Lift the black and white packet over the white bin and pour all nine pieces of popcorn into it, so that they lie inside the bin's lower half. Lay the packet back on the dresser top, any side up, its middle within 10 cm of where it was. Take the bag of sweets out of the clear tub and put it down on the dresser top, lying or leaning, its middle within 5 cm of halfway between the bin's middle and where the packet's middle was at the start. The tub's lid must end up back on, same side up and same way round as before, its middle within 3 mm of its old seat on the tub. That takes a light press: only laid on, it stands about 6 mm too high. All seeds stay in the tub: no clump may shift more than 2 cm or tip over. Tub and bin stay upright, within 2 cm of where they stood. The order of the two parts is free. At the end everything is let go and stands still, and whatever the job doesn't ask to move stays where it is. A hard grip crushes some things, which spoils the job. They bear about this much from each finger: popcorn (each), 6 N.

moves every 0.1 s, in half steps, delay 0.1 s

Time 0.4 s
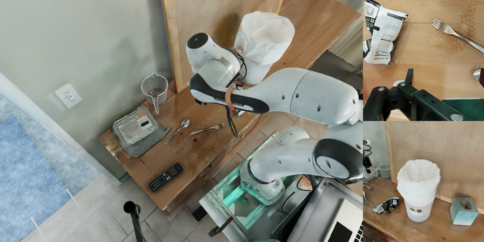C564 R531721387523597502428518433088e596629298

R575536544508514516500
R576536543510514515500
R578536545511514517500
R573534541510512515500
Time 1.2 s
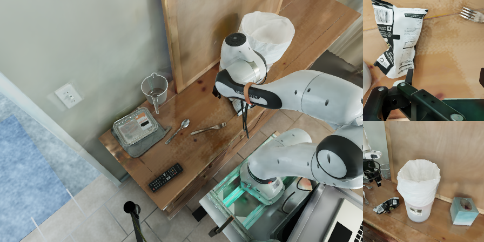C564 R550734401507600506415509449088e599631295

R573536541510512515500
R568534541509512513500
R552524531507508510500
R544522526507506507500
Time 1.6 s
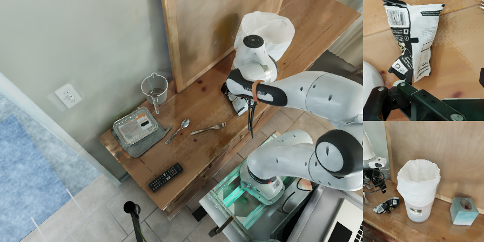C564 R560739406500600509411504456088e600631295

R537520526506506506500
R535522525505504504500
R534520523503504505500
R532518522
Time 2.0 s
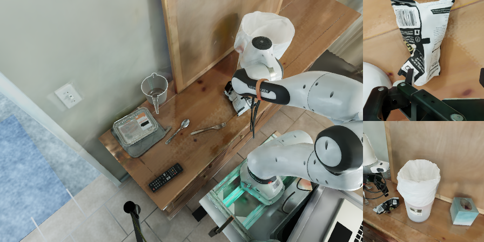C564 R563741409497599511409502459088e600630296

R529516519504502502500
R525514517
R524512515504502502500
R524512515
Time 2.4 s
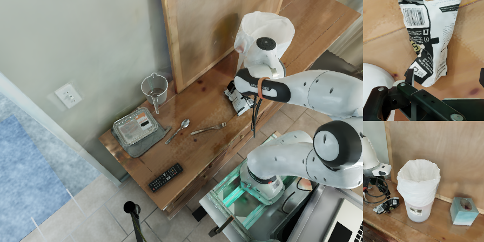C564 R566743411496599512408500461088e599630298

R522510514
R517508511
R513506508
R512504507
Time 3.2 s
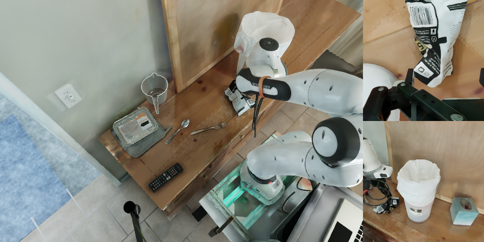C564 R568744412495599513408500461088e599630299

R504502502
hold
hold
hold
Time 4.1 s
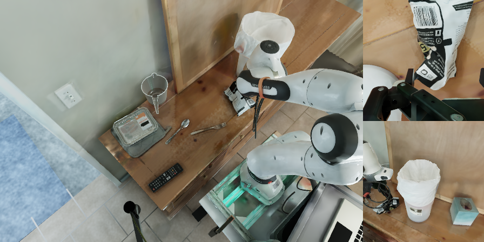C564 R569750412494599513408500462088e598629302

R494562502
R494560502
R493544500
R491538501
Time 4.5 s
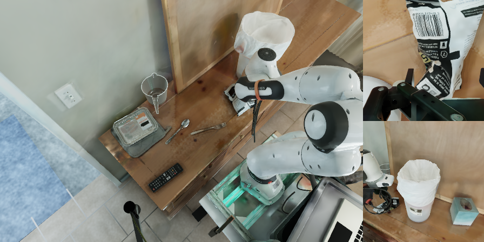C564 R570758412495599513408500462088e595627309

R488532501498502501500
R488530501
R487528499
R487524499
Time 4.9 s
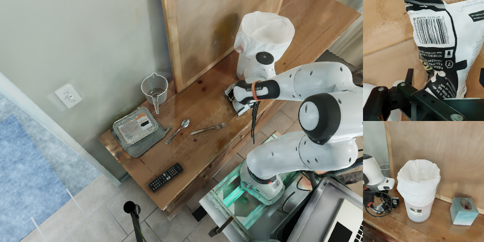C564 R570763412496599513408501462088e593627313

R486522500
R486522500
R486522500
R484516498
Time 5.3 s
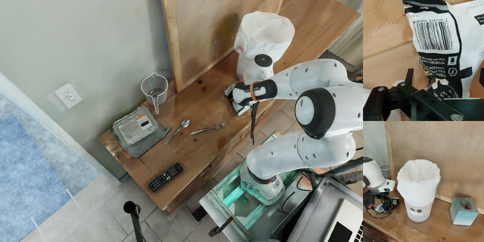C564 R570766413496599513408502462088e592627317

R484510498
R484504498
R486500500
R486500500
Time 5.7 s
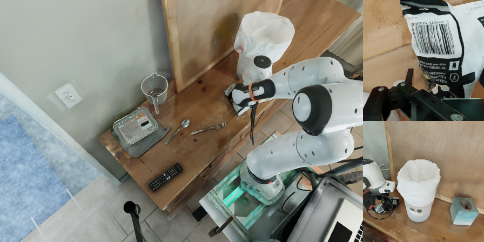C564 R570767412496599513408501462088e592627319

R488500501
R493500500
hold
hold
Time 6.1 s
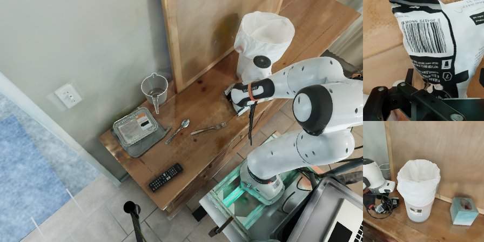C564 R568767412495599513407500463088e592627319

hold
hold
R501498502500500500460
R501498502500500500460
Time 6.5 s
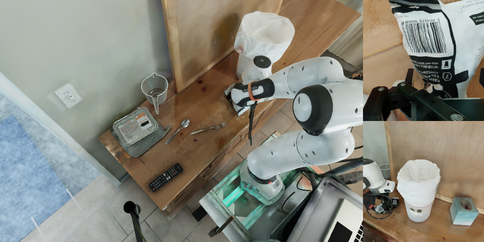C564 R568767412495599513407500463084e592627319

R501498502500500500460
R501498502500500500460
R500498500500500500460
R500498500500500500460
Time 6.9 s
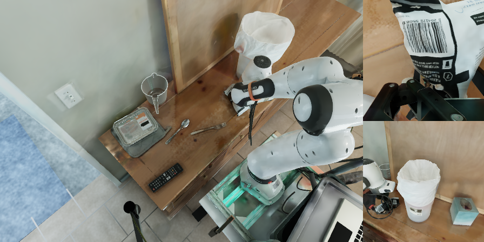C564 R568767412495599513407500462071e592627319

R500500500500500500460
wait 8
R500452500
R500404500
R499360496499500503490
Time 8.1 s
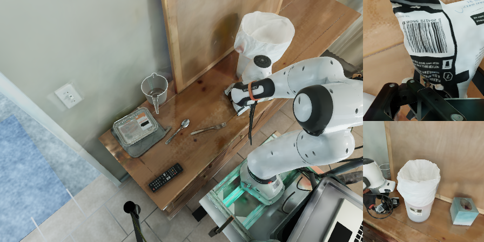C564 R568764413494599512407499462071e594627315

R501330490500502507490
R503318479498502518490
R503320469495504525490
R505326463492502534490
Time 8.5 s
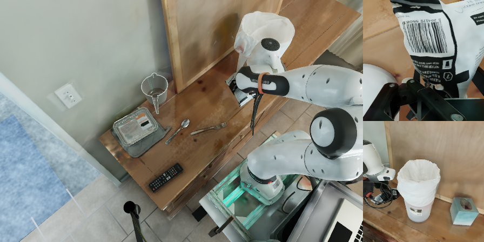C564 R567740414487599511407492463071e601630300

R503330462490502540490
R502334463491502544490
R497336463489500545490
R494336466489500545490
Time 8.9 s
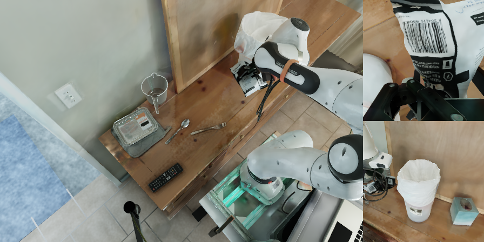C564 R567716410466594509411471465071e609636287

R492336467488500544490
R495338470487500545490
R497338473487500545490
R506346491488504547490
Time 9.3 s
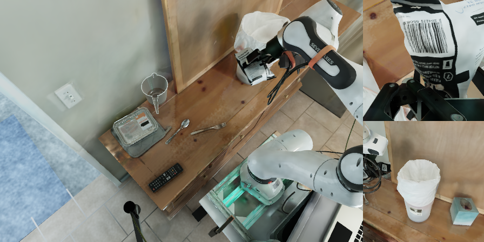C564 R566691407444583505421449467071e615640284

R513354506486506548490
R525378534486512548490
R532398556486516548490
R538434576486520540490
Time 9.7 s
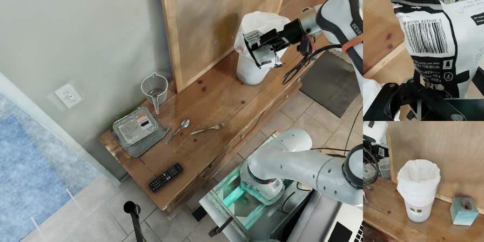C564 R569671411424564507437428472071e619641286

R539460584486520533490
R536478584487518528490
R535490592489520524490
R536498598493520522490
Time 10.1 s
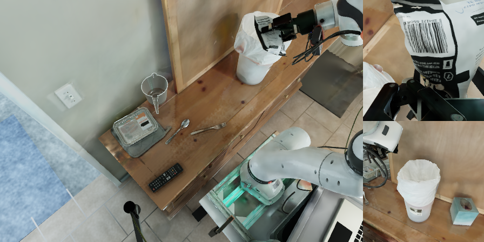C564 R575665422413549513450416481071e622639293

R539502602494522521490
R530504578496516515490
R530504578496516515490
R532502582497518517490
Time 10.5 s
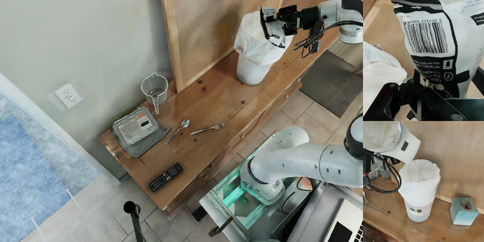C564 R580666434410538520459410486071e622638301

R535502589496520519490
R530504574496516515490
R525504567496514512490
R523502559495512511490
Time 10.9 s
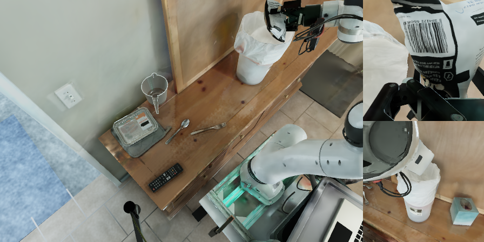C564 R584666445408529528467406490071e623637307

R519502554496510508490
R518502548496510508490
R513502542496508505490
R512502536496506505490
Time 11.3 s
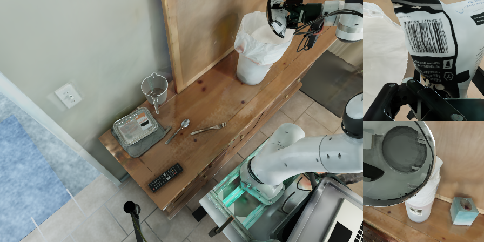C564 R587666451408523533473404492071e623637312

R510502529495506503490
R509504528495506503490
R508504526497506502490
R508504526497506502490
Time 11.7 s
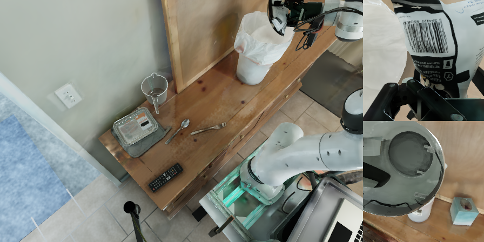C564 R589666455409521535475403493071e624637314

R506502520
R503502515
R502502511
R501502509
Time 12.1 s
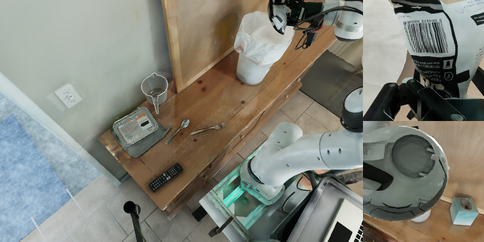C564 R589666456409520536476403493071e624637315

R500504507
R500504507
R499504506
R499502506
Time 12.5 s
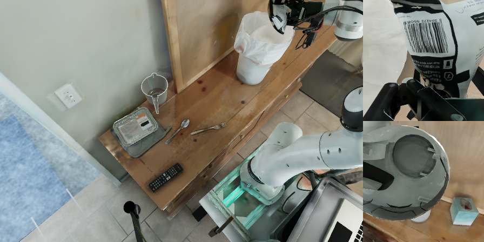C564 R590666457409520536476403493071e624637316

hold
hold
hold
hold
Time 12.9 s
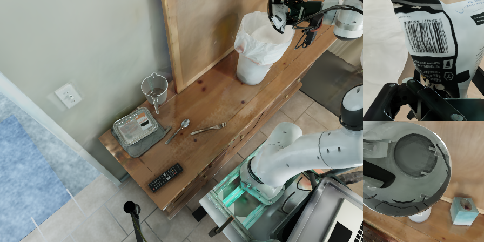C564 R589666457409521536475403494071e623636316

hold
hold
hold
R501500497482502509490
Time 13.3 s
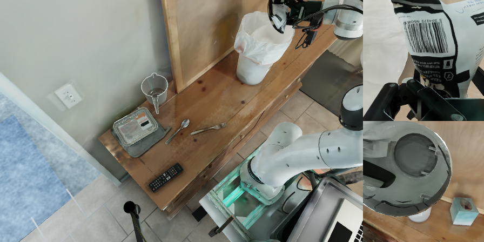C564 R590666457409521536475403495071e623636316

R501500497465508516490
R501500497443512523490
R498498497432514528490
R498500494426514530490
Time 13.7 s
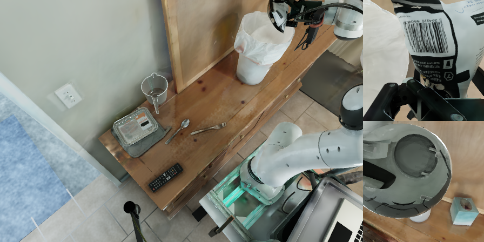C564 R590666458409520537486403518071e622636317

R500502493422514530490
R502502492419516530490
R503504491419516530490
R503504491417516531490
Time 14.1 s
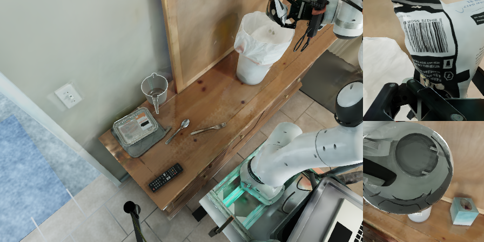C564 R589666459409520537504417555071e619634318

R502504489417516531490
R501502490416516532490
R502502489414518533490
R501502490414518533490
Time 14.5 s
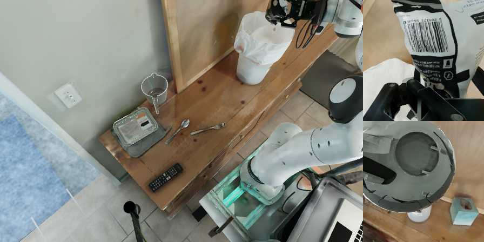C564 R589666459409520537522448583071e615633320

R501504490412518534490
R499504488412518534490
R498504489411518535490
R499502488414516533490
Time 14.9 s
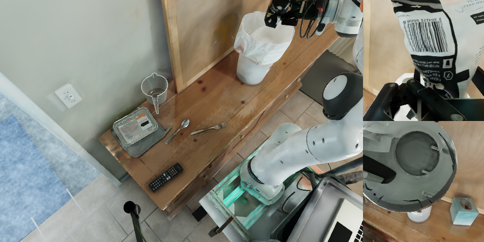C564 R590666459409520537536493593071e612631321

R501502490418516532490
R501502490437512525490
R501502490452508518490
R501502490470504513490
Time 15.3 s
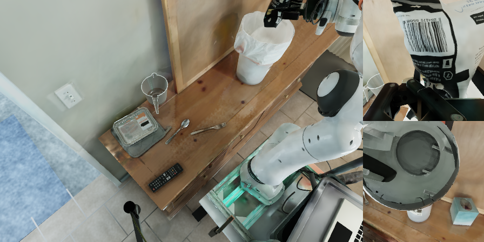C564 R589666459409521537542529586071e609630323

R501500490483502507490
R501502490491500504490
R502500489495498503490
R501500487
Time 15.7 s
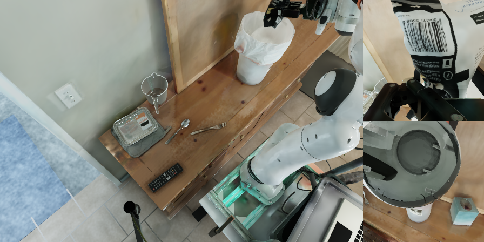C564 R589666459410521537542535584071e608630324

R501500487
R503500491519494492490
R501500494542490484490
R498500497580482469490
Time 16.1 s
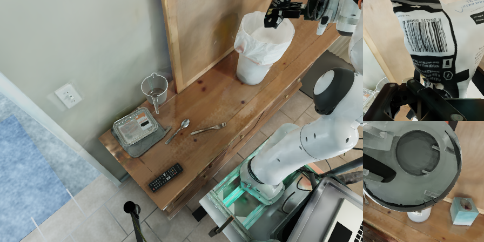C564 R590666458409521536541530586071e607630324

R496502498608474457490
R498502497630470450490
R498504497643468444490
R498504497643468444490
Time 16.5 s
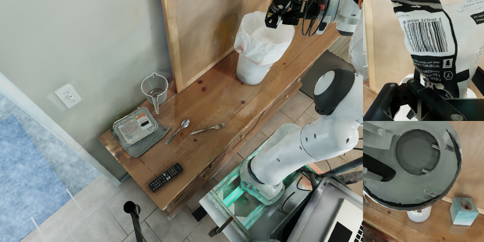C564 R590666458409522536529470591071e608630323

R494504494639468449490
R491504494599476465490
R490504492560484482490
R491506494531492492490
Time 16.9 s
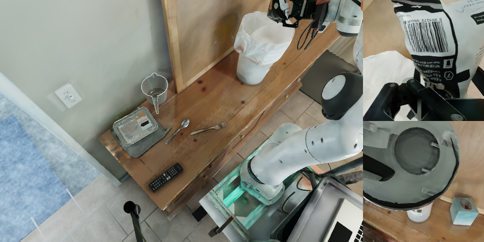C564 R590665458409522536508424564071e612631321

R493510497518494495490
R493512500512496497490
R491514501509498496490
R494510499506498498490
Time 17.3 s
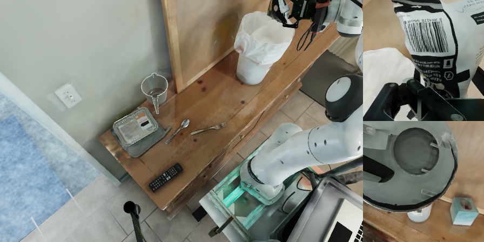C564 R590665458409522536505420560071e614632319

R498506497
hold
R503498498
hold
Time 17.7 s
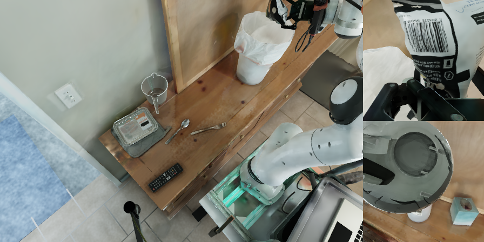C564 R589666457409521536505419558071e617633319

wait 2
R499502503
R499502503
R501502504
R501502504
R502502503
R502502503
hold
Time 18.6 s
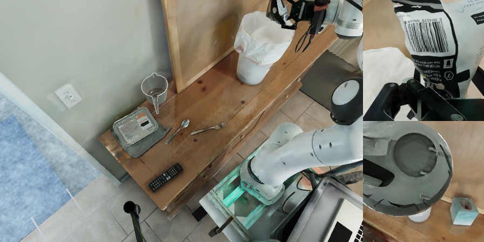C564 R589666457409520536505419558071e617633318

hold
hold
hold
R500496500
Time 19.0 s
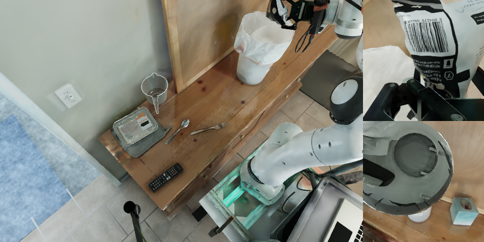C564 R590666457409521536504419559071e617633319

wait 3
R486496471506490494490
R471494445510480486490
R466492431512476485490
R461488416515472483490
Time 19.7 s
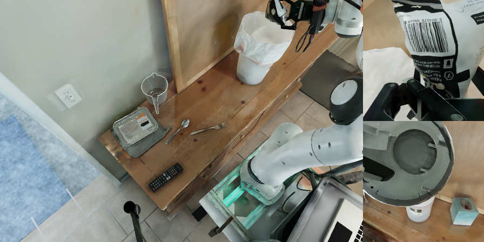C564 R587666454409526531497418557071e616633317

R459488402518470481490
R463492404518470483490
R460492399518468483490
R458492393519468482490
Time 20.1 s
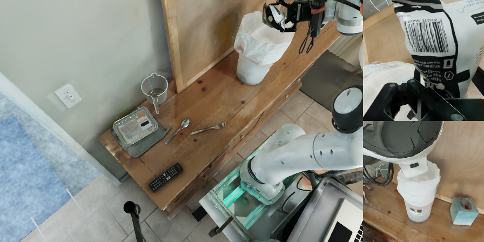C564 R581665444408533521481416551071e617633312

R461494401518470483490
R459494398519468482490
R456494394518466481490
R459498402518470483490
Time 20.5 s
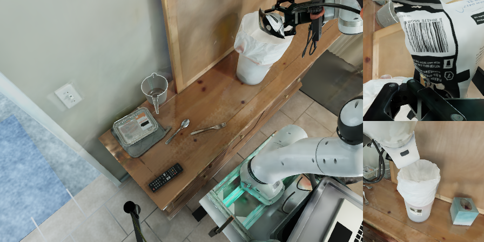C564 R576663433410541510466416542071e619635306

R460500399520468480490
R459506395521466477490
R466508409518470481490
R465518411520468480490
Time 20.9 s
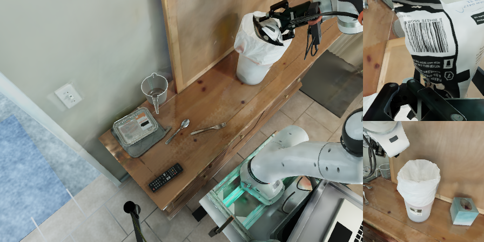C564 R570663421414550501452417530071e620636301

R465530408522464476490
R465548408524460472490
R466560412528460470490
R471576423528460470490
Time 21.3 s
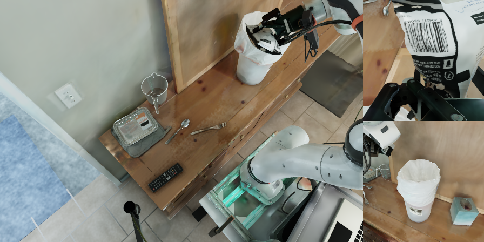C564 R564668412421561492438422513071e621638297

R476588432529460468490
R486570449523470477490
R490576463524474479490
R493584476524474479490
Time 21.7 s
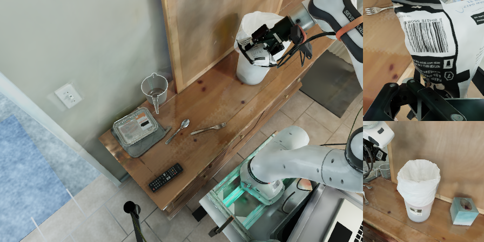C564 R561678405432572486428431496071e621638295

R496582479526476481490
R494590480524474479490
R492594481526474478490
R493588483527474480490
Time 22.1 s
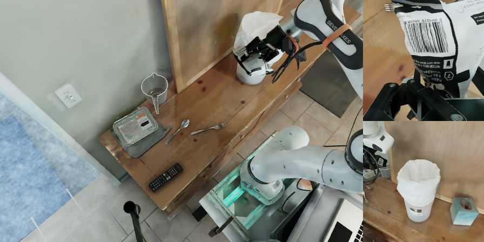C564 R560690404441580486422440482071e621638294

R493592483527474480490
R495596482528472477490
R497590481527474480490
R495592482526472478490
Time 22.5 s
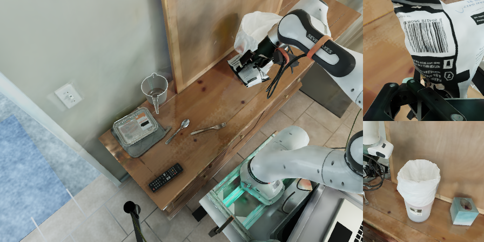C564 R559704403452587487419451467071e620638294

R497596481526472478490
R498588482524472479490
R498592482526472478490
R498596482528470477490
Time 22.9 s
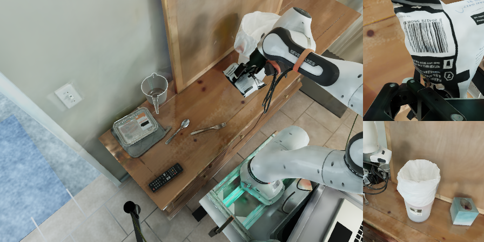C564 R558716402463592491419463454071e619638294

R499590484526472478490
R499594484526470478490
R500596486525470476490
R501590487523472477490
